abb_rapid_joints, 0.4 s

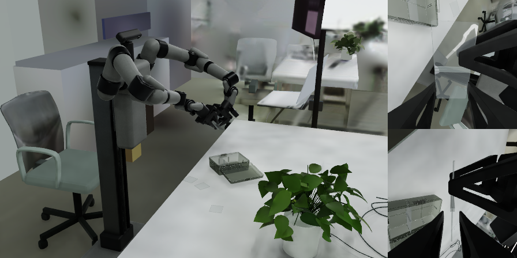R joints -67 35 -90 -123 -32 33 -31, 388 97 183, 48 48 -73, 37 64 67, 23. L joints -56 54 -58 -95 51 66 -69, 363 142 167, -38 -65 -66, -51 -45 73, 47. Camera 904 -1660 829, -32 88 -34, 94 34 0
T_ROB_R: MoveAbsJ [-66.9,34.9,-89.6,-123.1,-31.6,32.8,-31.4], vmax, fine, tool0;
T_ROB_R: g_MoveTo 23.4;
T_ROB_L: MoveAbsJ [-56.2,54.2,-57.6,-95.5,51.0,66.1,-68.7], vmax, fine, tool0;
T_ROB_L: g_MoveTo 46.6;

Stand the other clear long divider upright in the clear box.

T_ROB_R: MoveAbsJ [-66.6,34.6,-89.4,-122.7,-31.8,32.5,-31.2], vmax, fine, tool0;
T_ROB_R: g_MoveTo 21.7;
T_ROB_L: g_MoveTo 39.5;
